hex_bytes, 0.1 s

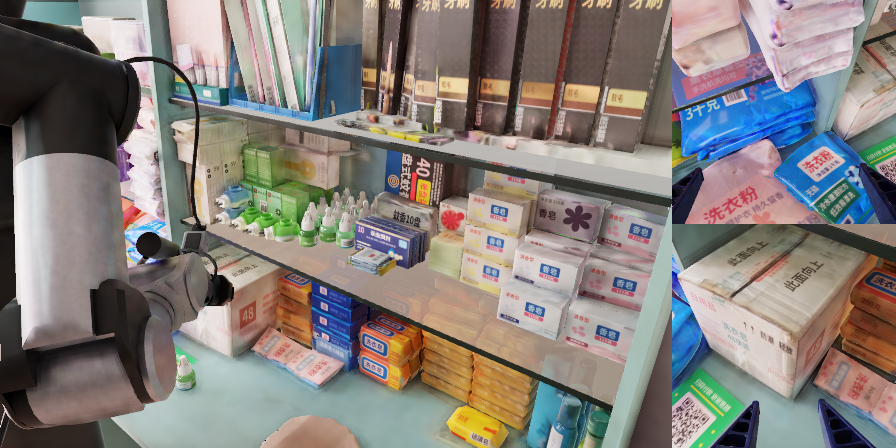R -240 520 859, 0 51 86, 100 0 0, 39. L -607 368 1114, 72 59 38, 47 0 -88, 103. Camera 749, 0 39 92, 100 -1 0

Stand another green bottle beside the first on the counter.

9098D37897A98058339C8800800800800800800000
